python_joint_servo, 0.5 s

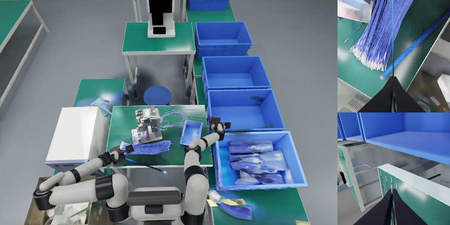R joints -45 -13 94 -55 18 47 7, 599 -393 67, 79 -6 -60, -60 9 -80, 1. L joints -47 92 -72 -140 25 39 -14, 319 237 124, 33 -16 -93, -88 -40 -24, 1. Camera -90 -46 1288, 53 -2 -85, -3 -100 0
right.servo_j([-0.793, -0.234, 1.643, -0.955, 0.311, 0.815, 0.119])
right.gripper.move(0.001)
left.servo_j([-0.815, 1.607, -1.256, -2.442, 0.437, 0.680, -0.246])
left.gripper.move(0.001)

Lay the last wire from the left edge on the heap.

right.gripper.move(0.000)
left.servo_j([-0.783, 1.327, -1.302, -2.370, 0.200, 0.724, -0.188])
left.gripper.move(0.000)
